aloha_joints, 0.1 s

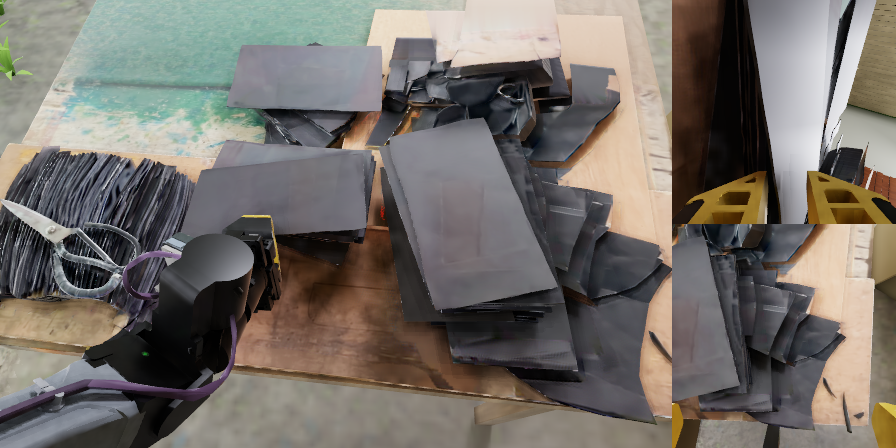R joints -13 77 98 -84 -7 -11, 270 -275 317, 47 1 -88, -1 -100 -2, 93. L joints -30 71 14 27 -21 -110, 303 125 88, 88 -9 -47, 48 8 87, 16. Camera 67 -5 568, 47 8 -88, 8 -100 -5
[-0.518, 1.247, 0.242, 0.476, -0.368, -1.911, 0.17, -0.234, 1.341, 1.710, -1.470, -0.118, -0.193, 1.00]

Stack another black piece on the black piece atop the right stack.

[-0.513, 1.218, 0.232, 0.549, -0.399, -1.857, 0.06, -0.234, 1.341, 1.710, -1.470, -0.118, -0.193, 1.00]
